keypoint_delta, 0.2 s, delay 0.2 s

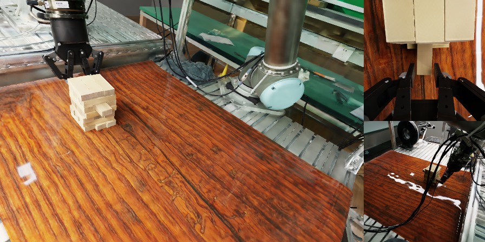R -200 323 487, 19 96 -22, -77 1 -64, 36. Camera 371, 13 60 79, 98 -21 0

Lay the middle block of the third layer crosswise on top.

R498500508487502500491501509
